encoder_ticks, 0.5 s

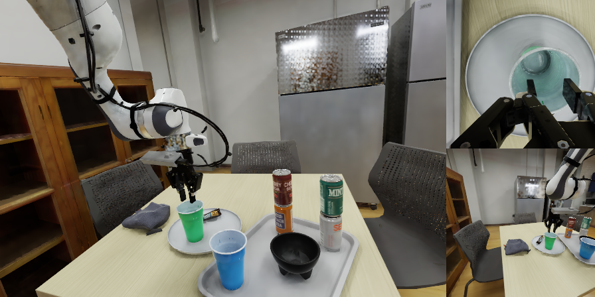R joints 9 21 -10 -123 5 145 9, 569 -6 156, 0 0 -100, 25 97 0, 36. Camera -18 -347 464, 92 31 -23, 29 -95 -12
2151,2288,1938,644,2100,3692,2145,36

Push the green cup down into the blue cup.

2152,2294,1937,650,2101,3688,2149,36
